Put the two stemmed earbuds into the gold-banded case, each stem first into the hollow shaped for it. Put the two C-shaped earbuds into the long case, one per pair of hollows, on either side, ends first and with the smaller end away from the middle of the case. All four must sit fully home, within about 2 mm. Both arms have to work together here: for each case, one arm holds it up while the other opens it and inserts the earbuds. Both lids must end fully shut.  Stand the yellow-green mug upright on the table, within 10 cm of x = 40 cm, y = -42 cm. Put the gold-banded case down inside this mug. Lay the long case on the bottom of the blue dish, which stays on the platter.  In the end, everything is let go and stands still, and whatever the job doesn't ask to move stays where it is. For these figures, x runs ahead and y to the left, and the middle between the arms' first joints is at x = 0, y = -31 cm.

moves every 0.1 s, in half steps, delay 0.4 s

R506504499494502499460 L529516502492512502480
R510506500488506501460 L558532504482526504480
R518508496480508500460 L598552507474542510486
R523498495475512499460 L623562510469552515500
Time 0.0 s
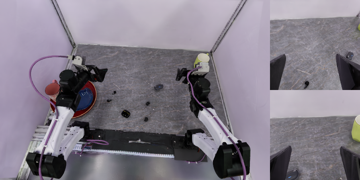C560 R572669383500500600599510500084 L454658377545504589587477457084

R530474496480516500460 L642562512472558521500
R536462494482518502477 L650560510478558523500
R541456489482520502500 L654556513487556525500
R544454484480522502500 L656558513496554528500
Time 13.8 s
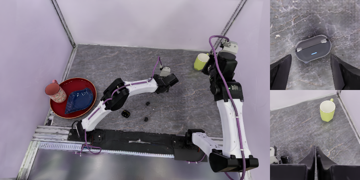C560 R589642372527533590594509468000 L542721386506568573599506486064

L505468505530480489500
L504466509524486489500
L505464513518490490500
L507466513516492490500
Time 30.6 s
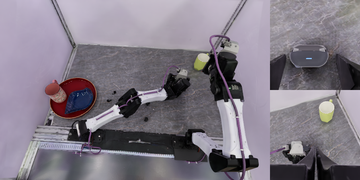C560 R590642372528532590594509467000 L574723398529536589595500469083

L495518507
L495514507
L495510507
L495508507
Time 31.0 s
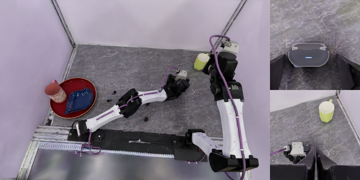C560 R590642372528532590594509467000 L574725398529536589595499469083

L495506507
L495506507
L495506507
L497504505
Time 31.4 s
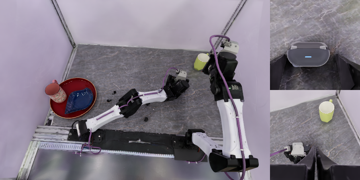C560 R590642372528532590594509467000 L574727398529536589595499469083

hold
hold
hold
hold
L500502500500500500460
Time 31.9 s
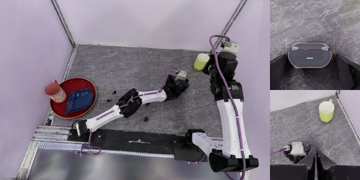C560 R590642372528532590594509467000 L574727399529536589595499469083

L500502500500500500460
L500502500500500498460
L500500498500500498460
L500502498500500498460
L500502498500500500460
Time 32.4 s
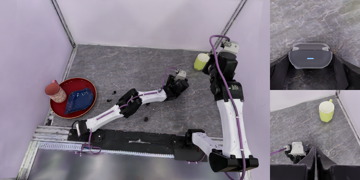C560 R590642372528532590594509467000 L574727399529536589595500469071

L500488498
L498478498
L498462498
L498446498
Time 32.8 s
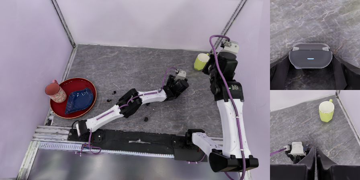C560 R590642372528532590594509467000 L574727399529535589595499469068

L497436497
L498424498
L500424498
L502424500
L504426501501498494490
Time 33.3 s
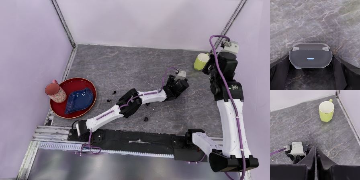C560 R590642372528532590594509467000 L574727399529536589595500469068

L504424501503498493490
L507426503504498491490
L507434503504498491490
L507434503504498489490
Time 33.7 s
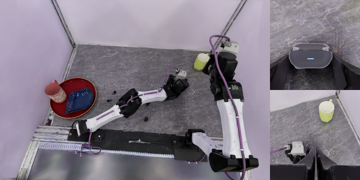C560 R590642372528532590594509467000 L573727399528538588595502469068

L507436503504498489490
L507446503504498489490
L504460501503500493490
L502482502
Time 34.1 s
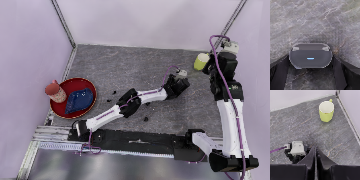C560 R590642372528532590594509467000 L573725399527539588595503469068

L500504500
L498516498
L498518498
L498518498
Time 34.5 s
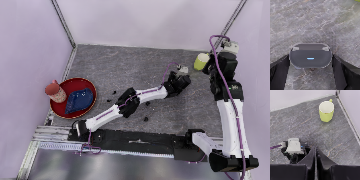C560 R590642372528532590594509467000 L574717399529536589595499469068

L498518498
L498518498
L498518498
L498516498
L498516498
L498514500
L500510500
L500506500
L502506500
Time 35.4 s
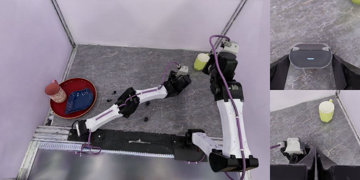C560 R590642372528532590594509467000 L574716399529536589595498469068

L502506500
L502506502
L502506500
R487506499493504504500 L528464504524508497490
R477512499486508509500 L553426509546518496490
R465514499478516511500 L565372508576522493490
R461518498472524510500 L566338500599524493490
R454514504475526506500 L548330477607520491490
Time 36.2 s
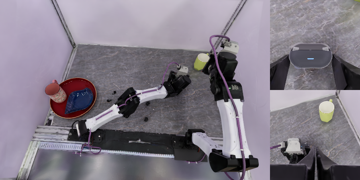C560 R590642372529533590594509467000 L574717399529536589595499469068

R451510509478526501500 L530332459606516489490
R446508514483522496500 L500338445602510478490
R445506520488518492500 L480338435599510466490
R448510532494512491500 L458358440589512456490
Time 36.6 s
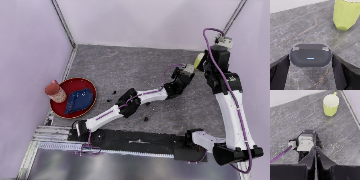C560 R582641374529541586593510464000 L581700402538505592592507461068

R452512541498506492500 L447380444578514452490
R488528538498508492500 L448406458560516456490
R519538533496510493500 L453422471547518461490
R534536523497512495500 L461440492533514472490
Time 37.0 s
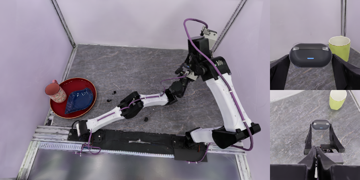C560 R569641379532548582592507460000 L582678397539460583592514463068

R537538519494512493500 L471454506522512481490
R525528511497508495500 L489472505514512491490
R516524509497504495500 L503484497510512498490
R511520506497502495500 L514490491507512503490
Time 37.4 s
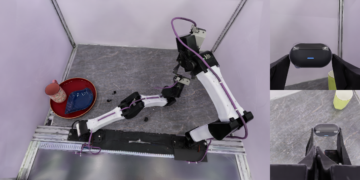C560 R565645385534549580591503459000 L574663392530431566592501460068

R511516506497502495500 L518494490505510505490
R511514504497502495500 L518494490505510505490
R511514504497502495500 L518490490505508505490
R511514502 L517492492505508505490
